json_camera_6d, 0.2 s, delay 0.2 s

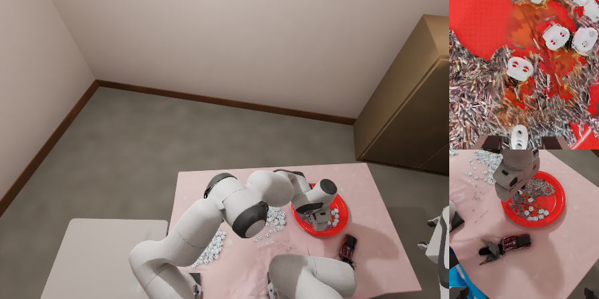R 657 275 802, -22 36 90, 66 -63 41, 78. L 408 303 1191, 2 57 82, 14 81 -56, 27. Camera 1199, -2 -57 -82
{"right": {"position": [0.657, 0.275, 0.802], "rotation": [-0.717, -0.690, 0.101, 0.661, -0.626, 0.414], "gripper": 0.078}, "left": {"position": [0.408, 0.303, 1.191], "rotation": [0.990, -0.128, 0.063, 0.141, 0.813, -0.565], "gripper": 0.027}}

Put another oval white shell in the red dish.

{"right": {"position": [0.657, 0.275, 0.802], "rotation": [-0.717, -0.690, 0.101, 0.661, -0.626, 0.414], "gripper": 0.078}, "left": {"position": [0.303, 0.326, 1.138], "rotation": [0.964, -0.229, 0.136, 0.266, 0.789, -0.554], "gripper": 0.027}}
